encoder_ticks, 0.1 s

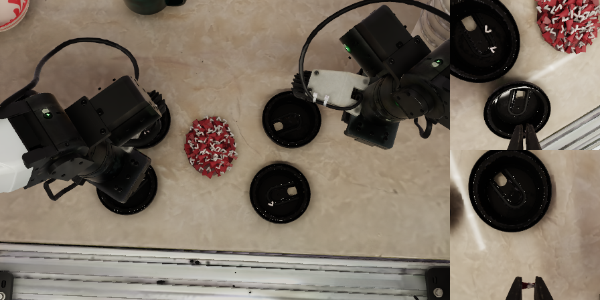R joints 39 92 62 -48 -2 -33, 247 -193 74, 13 16 -98, 95 -32 7, 13. L joints -56 92 62 -49 4 -23, 168 130 72, 4 -19 -98, -55 -82 14, 5. Camera 1 6 860, 24 -2 -97, -1 -100 1
2487,3095,2750,1505,2021,1673,13,1411,3098,2750,1493,2092,1785,5

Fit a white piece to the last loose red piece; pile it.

2519,3041,2688,1699,1989,2024,10,1448,3007,2660,1681,2143,1815,1
